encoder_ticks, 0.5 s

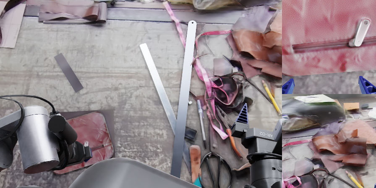R joints 11 -19 6 -135 -10 41 -82, 434 -215 200, 95 15 -29, 16 -99 0, 103. L joints 6 45 -22 -144 37 104 6, 141 220 43, -1 -2 -100, 59 -80 1, 74. Camera 129 1 861, 33 13 -94, 37 -93 0
2170,1830,2111,508,1929,2515,1112,103,2115,2563,1801,414,2473,3233,2111,74

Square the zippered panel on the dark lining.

2170,1830,2111,508,1929,2515,1112,103,2117,2593,1737,400,2457,3203,2006,75
